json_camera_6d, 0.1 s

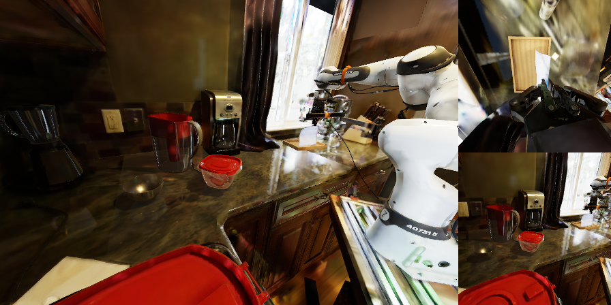R 585 -195 1066, -4 93 36, 32 35 -88, 9. Camera 362, 4 -93 -37
{"arm": {"position": [0.585, -0.195, 1.066], "rotation": [0.946, -0.080, 0.315, 0.322, 0.349, -0.880], "gripper": 0.009}}

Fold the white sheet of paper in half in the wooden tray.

{"arm": {"position": [0.573, -0.161, 1.122], "rotation": [0.948, -0.073, 0.308, 0.313, 0.373, -0.874], "gripper": 0.000}}
